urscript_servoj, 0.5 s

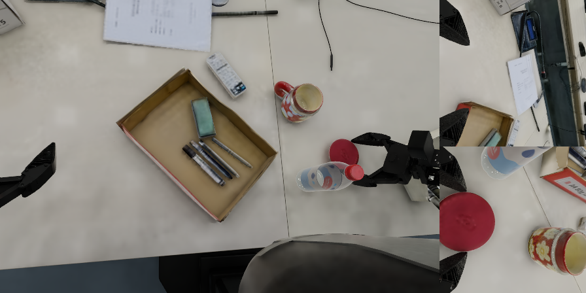R joints 36 -28 -12 -125 15 26 62, 259 -254 24, 29 51 -81, 87 -50 0, 90. L joints 32 8 61 -139 2 45 -76, 271 454 226, 77 -29 -56, -36 -93 -1, 92. Camera 152 202 706, 19 -15 -97, -3 -99 15
servoj([0.6344, -0.4918, -0.2064, -2.1897, 0.2696, 0.4496, 1.0900]) # right
rq_move(7) # right
servoj([0.5527, 0.1393, 1.0709, -2.4305, 0.0277, 0.7800, -1.3300]) # left
rq_move(0) # left

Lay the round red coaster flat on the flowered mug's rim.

servoj([0.6574, -0.5012, -0.2531, -2.2946, 0.2617, 0.5224, 1.1359]) # right
rq_move(39) # right
